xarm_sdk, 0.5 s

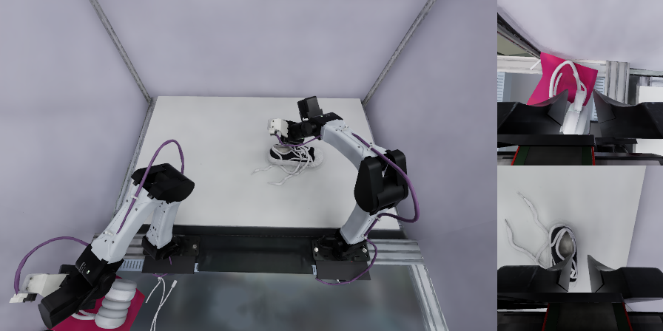R 410 -122 132, 34 53 -78, 92 -3 38, 34. L -136 508 118, -5 80 -60, 100 8 2, 55. Camera -121 16 851, 49 2 -87, 3 -100 -1
right.set_servo_cartesian([410.3, -121.7, 131.7, 153.7, -30.0, 101.9])
right.set_gripper_position(338)
left.set_servo_cartesian([-136.5, 508.4, 118.3, 177.8, -53.0, 96.5])
left.set_gripper_position(541)

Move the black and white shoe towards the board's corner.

right.set_servo_cartesian([406.7, -122.1, 113.9, 155.2, -29.6, 100.7])
right.set_gripper_position(332)
left.set_servo_cartesian([-141.5, 514.1, 102.6, 179.3, -52.3, 96.6])
left.set_gripper_position(533)
